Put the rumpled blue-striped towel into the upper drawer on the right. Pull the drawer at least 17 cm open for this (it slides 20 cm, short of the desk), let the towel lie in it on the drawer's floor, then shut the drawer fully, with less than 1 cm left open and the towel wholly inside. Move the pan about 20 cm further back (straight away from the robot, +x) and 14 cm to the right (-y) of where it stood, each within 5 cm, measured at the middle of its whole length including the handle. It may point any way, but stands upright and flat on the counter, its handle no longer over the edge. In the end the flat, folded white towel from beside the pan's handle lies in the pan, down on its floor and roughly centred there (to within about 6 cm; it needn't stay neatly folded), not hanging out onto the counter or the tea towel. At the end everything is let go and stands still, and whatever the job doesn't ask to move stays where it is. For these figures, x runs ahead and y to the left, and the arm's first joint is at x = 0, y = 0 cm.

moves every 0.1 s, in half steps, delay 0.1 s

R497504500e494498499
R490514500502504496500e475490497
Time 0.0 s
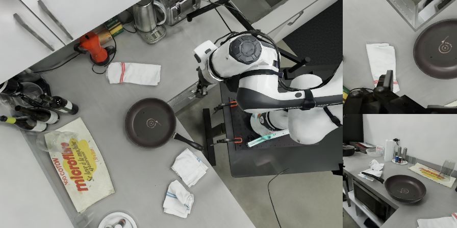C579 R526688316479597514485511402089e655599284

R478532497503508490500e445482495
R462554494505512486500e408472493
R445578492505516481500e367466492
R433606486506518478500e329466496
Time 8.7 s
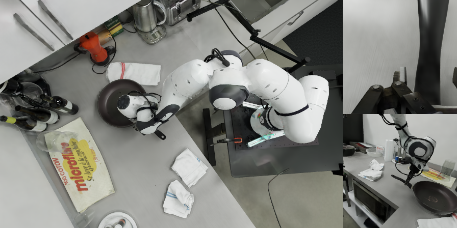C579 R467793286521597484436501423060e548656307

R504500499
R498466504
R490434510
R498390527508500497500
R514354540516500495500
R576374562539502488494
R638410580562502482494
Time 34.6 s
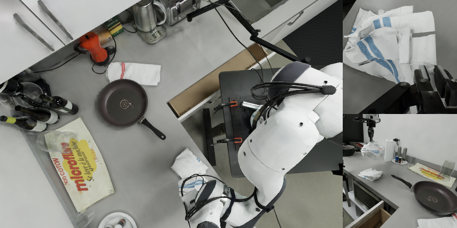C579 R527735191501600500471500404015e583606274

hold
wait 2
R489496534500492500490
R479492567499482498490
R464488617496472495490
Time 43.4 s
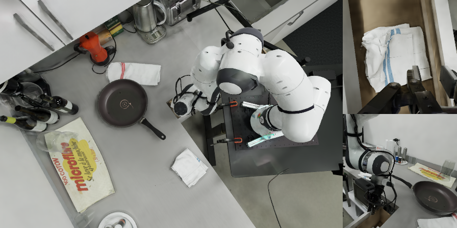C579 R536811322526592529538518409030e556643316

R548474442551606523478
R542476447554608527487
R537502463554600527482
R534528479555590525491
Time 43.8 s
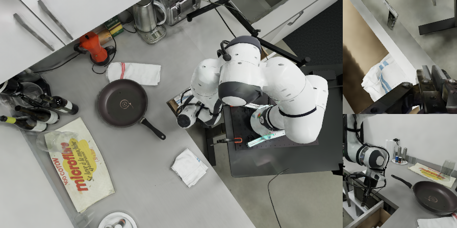C579 R545809311532589532491537407010e554641307

R525566503549566520493
R517602522542546515500
R506626536537530512500
R495638542533522510500
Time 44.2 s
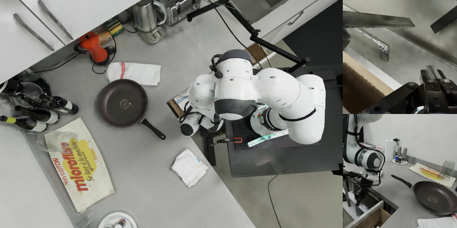C579 R554814307538584539453554430000e549646297

R477614546525512509500
R463584547518506506500
R453552547512500506500
R447532546509500505500
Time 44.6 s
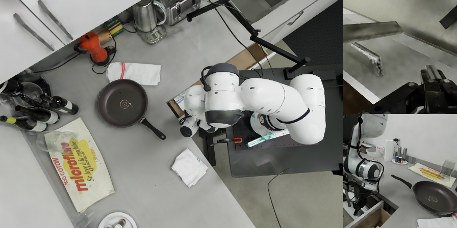C579 R556827311540581544448559439000e545660294

R449520545509498505500
R453518544508498504500
R454520549509496505500
R453522554512494509500
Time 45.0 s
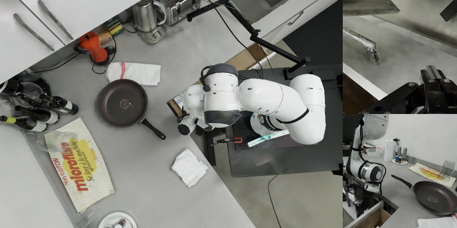C579 R551829315538581545446559441000e544662294

R448524563514492512500
R442526568517490515500
R429528581520490520500
R416530597524488524500
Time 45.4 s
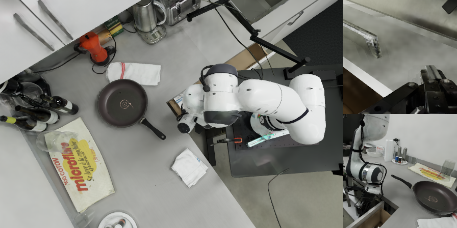C579 R549830319535580548444559442000e544663294

R406530604528488526500e491556459
R401530608528486526500
R402530605529482531500
R402532599530480535500
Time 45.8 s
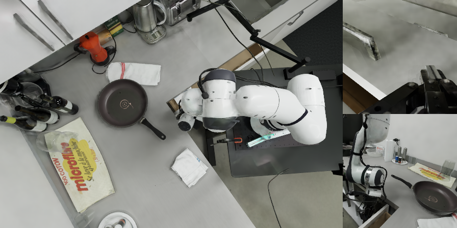C579 R543831330526578557440559446000e544667290

R406532594532478538500
R407532588534476540500
R410532580532476538500
R413532573528476536500
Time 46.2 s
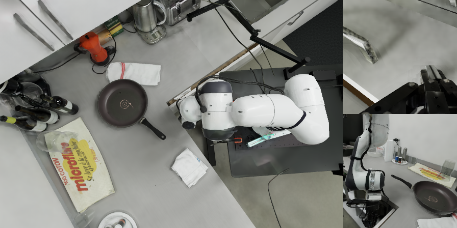C579 R535833341510573568435557449000e543674283

R417530563525480532500
R422526556519482528500
R425522551517484525500
R427520549517484522500e505552506
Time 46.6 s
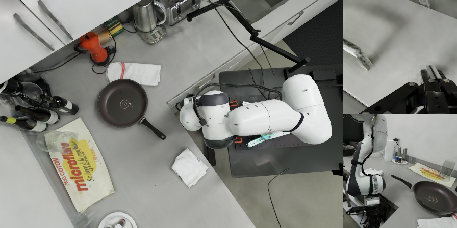C579 R531835348498566575431553451000e544682276

R434516539515486519500e503542510
R441512531511488514500
R446512522509492511500
R452510517506492508500
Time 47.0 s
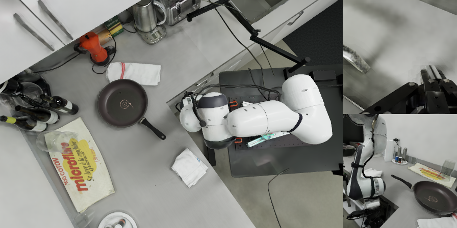C579 R528836352492563578430551451000e544685276

R455510515506492508500
R455510515506492508500
R457510513505494506500
R462508510502496506500
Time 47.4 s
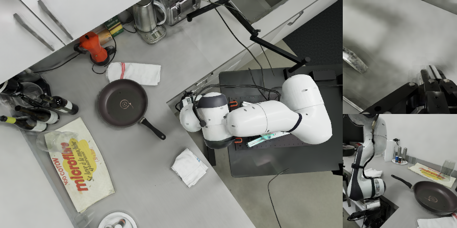C579 R526837353490561578430551451000e544687276

R471504505
R486502501
R491498502
R491496502
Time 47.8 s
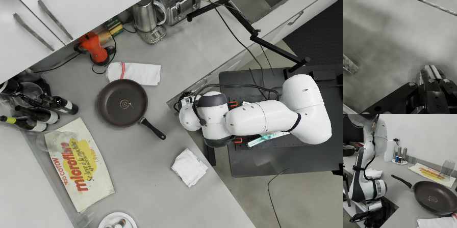C579 R523838354488561579429550450000e544688278

R492496503
R492496503
R492496503
R492496503
R492496503
R492496503
R492496503
R492496503
R506478478496502498500
R517460454493504495500
R534434420487508490500
R553412390482512486500e496364475
R572382368472518481500e501324479
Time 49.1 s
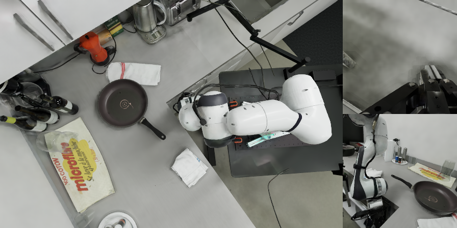C579 R521836351488562577429549450000e544684277

R582360358467522477500
R577330361457524475500
R570308366450526475500
R565294368443524476500
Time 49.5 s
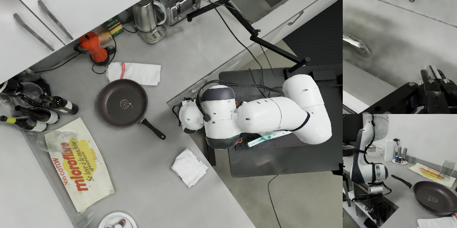C579 R524821336498572570428547449000e545663277

R563288367437520478500
R555296353435498475514
R551308338433474476511
R542332323433444476522
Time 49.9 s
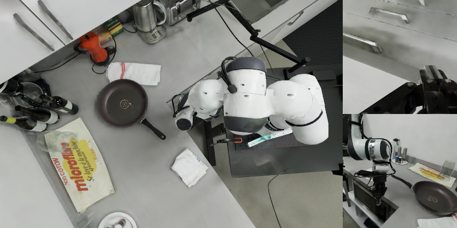C579 R524795321510586549429541443008e556632287

R538358318437424478513
R541402361452438484512
R539418368456434486515
R539446401467452490513
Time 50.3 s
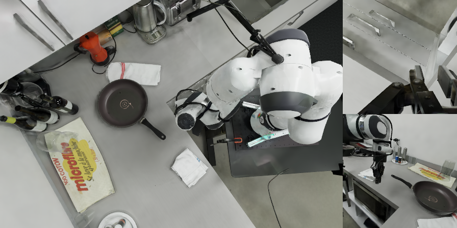C579 R523776300507596528455528415027e572613294

R531444387461444490510
R530454408469454493500
R522456382465436494506
R520460360462420497507
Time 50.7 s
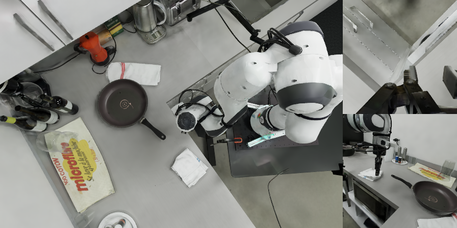C579 R522769288507599515481516403038e578609296

R517476334460404501506
R517492327461396505500
R518510326462394507500
R518524326461396505500
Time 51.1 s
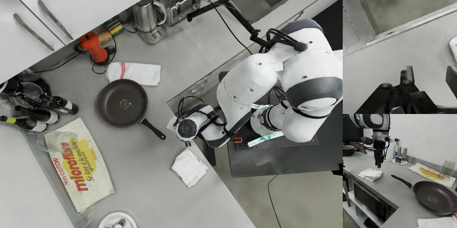C579 R520765267503600501528500404045e579609297

R516528348465410504500
R507526370470426503500
R508522410477454503500
R512514440484474502500
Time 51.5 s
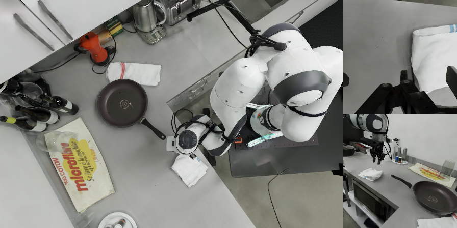C579 R520767249504599490564490424045e573613300

R516510462488486501500
R519504470491492502500
R522502473493494501500
R523500472493496501500
